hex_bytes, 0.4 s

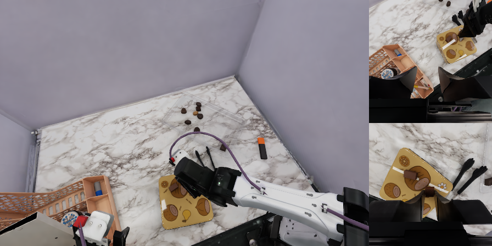R 21 665 143, -38 86 33, 68 1 74, 25. L -194 548 4, 20 57 80, 97 0 -24, 64. Camera 756, 0 85 52, 100 1 0

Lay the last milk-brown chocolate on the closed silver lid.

7F97FD7FB800800800FFF8008008008008008003EF
